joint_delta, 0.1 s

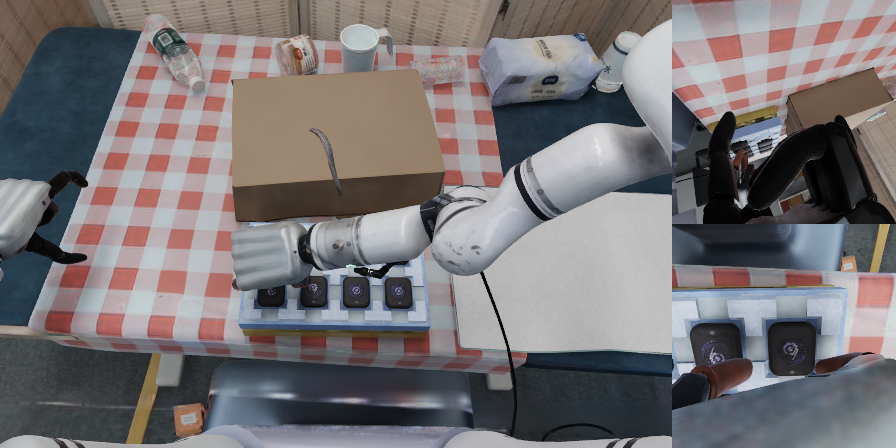R joints 85 -89 10 -95 -69 21 -57, 280 92 95, 0 1 -100, 2 100 1, 47, tips -5 88 130, -13 126 157, -17 76 90, -33 82 79, -47 83 64. L joints -12 -69 -2 -90 81 74 6, 353 380 132, 31 -66 -68, 94 9 34, 98, tips 32 70 140, 41 157 143, 33 86 79, 49 84 69, 60 88 52. Camera 13 15 723, 50 -2 -87, 0 -100 2

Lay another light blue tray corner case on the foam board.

R514491500506510496496507t500500500i500500500
